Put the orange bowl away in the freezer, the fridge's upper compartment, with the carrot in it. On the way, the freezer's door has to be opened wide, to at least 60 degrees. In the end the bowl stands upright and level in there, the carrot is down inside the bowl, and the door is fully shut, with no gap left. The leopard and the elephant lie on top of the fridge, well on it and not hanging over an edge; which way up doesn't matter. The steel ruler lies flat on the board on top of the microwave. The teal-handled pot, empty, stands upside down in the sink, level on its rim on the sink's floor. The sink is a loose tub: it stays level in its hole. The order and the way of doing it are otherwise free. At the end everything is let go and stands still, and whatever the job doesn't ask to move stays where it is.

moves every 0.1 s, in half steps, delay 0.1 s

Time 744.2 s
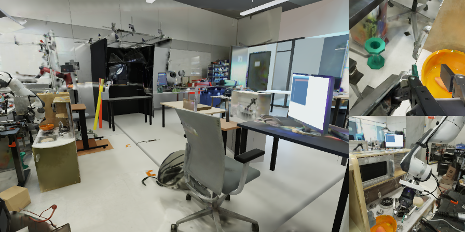C513 R077644780439556556556480581036e074508692

R503506503e501504508
hold
R501490504
R499488503
R498490501
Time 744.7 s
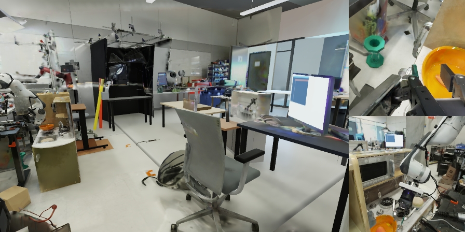C513 R077647780439557556555479581036e075511693

R497490499
R497490497
R496492495
R496492495
R496492495
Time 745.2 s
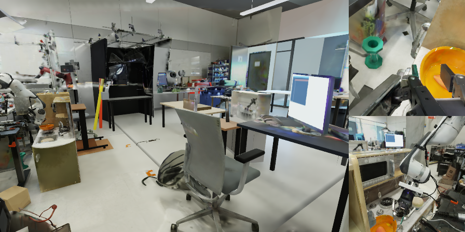C513 R078647781440556557556479580036e075511693

R495494493
R496496495
R494498496
R495500498
hold
